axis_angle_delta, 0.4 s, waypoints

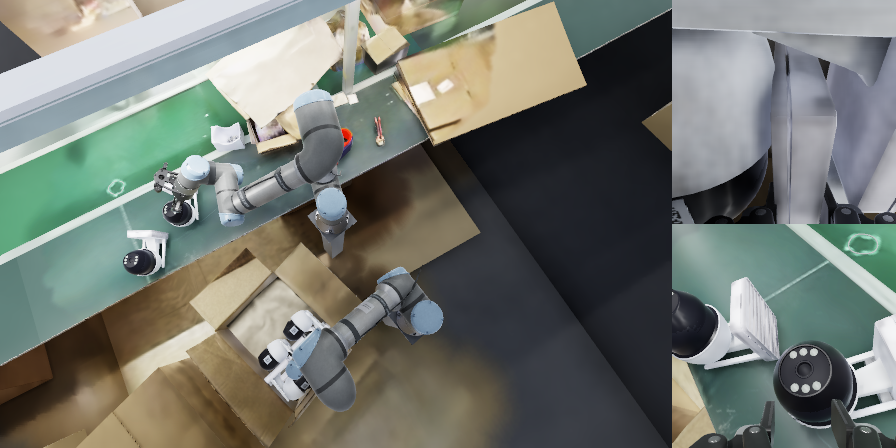R 471 -643 249, 52 -28 -81, -66 -73 -17, 43. L 379 96 -296, -48 -12 -87, 17 -98 4, 30. Camera 242 56 1419, -16 -21 -96, -78 62 0

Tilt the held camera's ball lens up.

right position: 0.0 0.0 0.0; rotation: -0.75 -0.45 -0.49 0.3; gripper: 4.2
left position: -0.2 0.1 1.0; rotation: 0.32 0.25 -0.91 0.4; gripper: 0.0
